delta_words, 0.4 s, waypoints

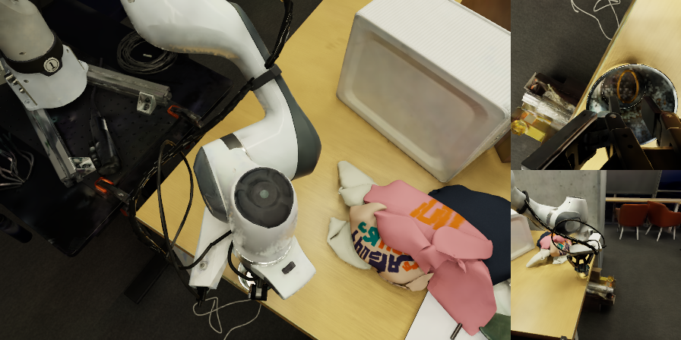R 10 709 181, 0 100 0, 10 0 100, 28. Camera 751, 0 86 50, 100 0 0

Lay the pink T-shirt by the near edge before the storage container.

R up 32 near 1 tipaway 0 open 4
